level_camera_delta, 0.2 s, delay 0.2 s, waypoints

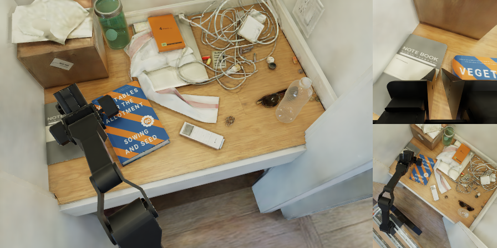R -311 740 370, -38 77 52, 81 0 58, 11. Camera 775, 0 91 42, 100 0 0

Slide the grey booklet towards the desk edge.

R441498491503459502505
